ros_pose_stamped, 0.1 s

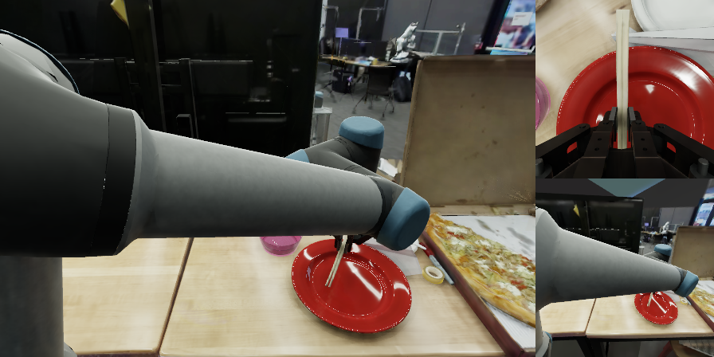R 562 -251 78, 12 -2 -99, -12 -99 0, 11. Camera 29 -256 525, 82 30 -48, 35 -94 2
pose: {position: {x: 0.5623, y: -0.2510, z: 0.0781}, orientation: {x: 0.996, y: -0.062, z: 0.061, w: 0.004}}
gripper: {position: 0.0109}

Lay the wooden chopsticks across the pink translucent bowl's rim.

pose: {position: {x: 0.5663, y: -0.2414, z: 0.0795}, orientation: {x: 0.996, y: -0.066, z: 0.057, w: 0.003}}
gripper: {position: 0.0000}
